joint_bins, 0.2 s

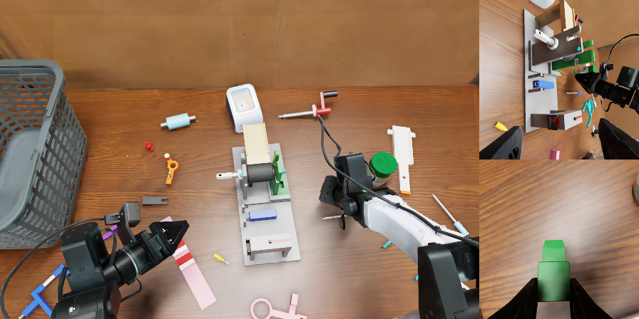R joints 9 95 47 -15 5 27, 368 -209 52, 49 -2 -87, -31 -94 -15, 26. L joints 16 38 30 -37 51 -31, 219 169 203, 62 -64 -45, 4 -54 84, 60. Camera 20 36 866, 48 0 -88, -2 -100 -1

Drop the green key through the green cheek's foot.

127 138 152 98 117 152 40 128 128 128 128 128 128 154
